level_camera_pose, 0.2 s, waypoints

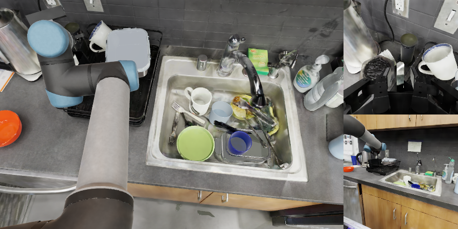R -351 546 541, -30 70 65, 90 -1 43, 36. Camera 753, 0 89 45, 100 0 0
R412636385470570565590499543036

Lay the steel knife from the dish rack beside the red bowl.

R411639387470570565590499543036
